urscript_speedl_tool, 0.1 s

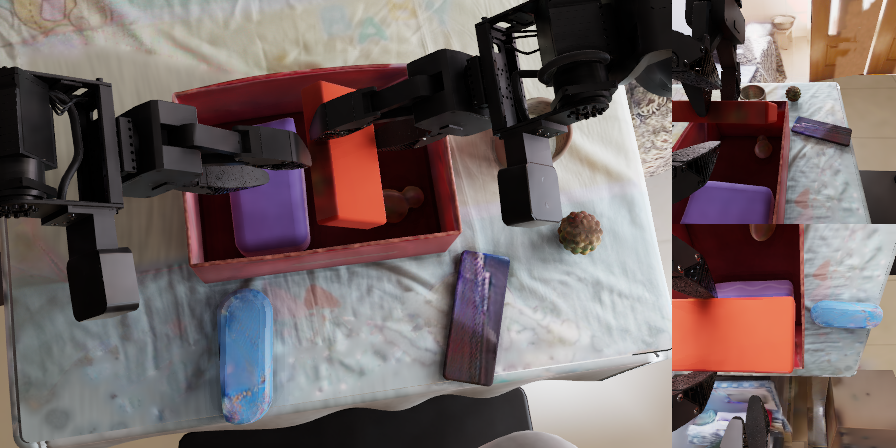R 4 813 243, -72 69 -8, -69 -72 -8, 68. L -48 757 199, 70 71 9, -70 71 -9, 53. Camera 1014, 0 98 19, 100 0 0

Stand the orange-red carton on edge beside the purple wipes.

speedl(in_tool([0.000, 0.000, 0.000, 0.00, 0.00, 0.00]), a=5) # right
rq_move(104) # right
speedl(in_tool([0.004, -0.008, 0.061, 0.02, -0.02, 0.03]), a=5) # left
rq_move(111) # left
